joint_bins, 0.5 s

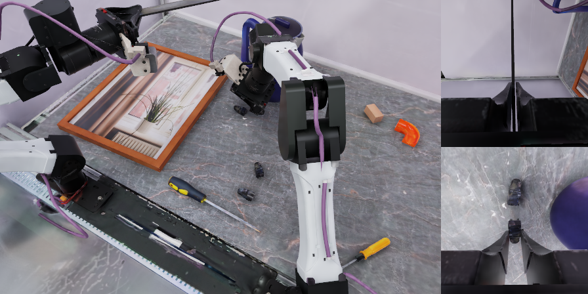R joints 37 137 120 -53 -10 -54, 422 19 52, 17 35 -92, 98 1 19, 19. L joints -27 34 38 -5 -11 90, 274 241 343, 96 -28 -1, -1 0 -100, 5. Camera -205 -227 716, 54 31 -78, 50 -87 0

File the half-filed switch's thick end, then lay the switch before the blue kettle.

128 129 130 126 128 128 0 128 128 128 128 128 128 0
